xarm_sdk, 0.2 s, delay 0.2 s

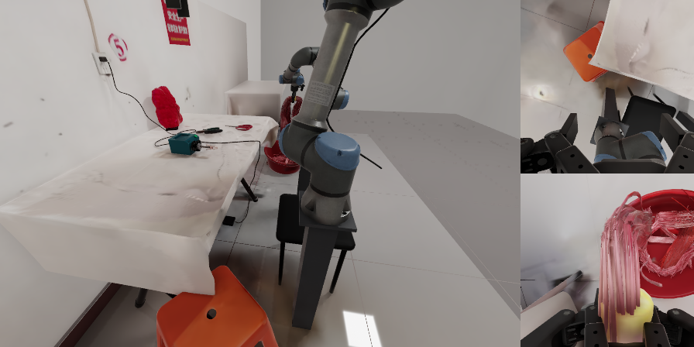R 140 -1283 714, 0 -29 -96, 14 95 -29, 31. L 334 512 1215, 0 0 -100, 31 -95 0, 86. Camera 121 932 1159, 14 -84 -52, -99 -16 0
right.set_servo_cartesian([140.1, -1283.1, 714.2, -163.2, 2.3, 172.5])
right.set_gripper_position(300)
left.set_servo_cartesian([333.7, 512.1, 1214.7, -179.9, 0.1, 18.3])
left.set_gripper_position(839)

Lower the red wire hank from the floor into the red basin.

right.set_servo_cartesian([159.8, -1227.5, 765.6, -167.8, 2.7, 172.8])
right.set_gripper_position(0)
left.set_gripper_position(841)
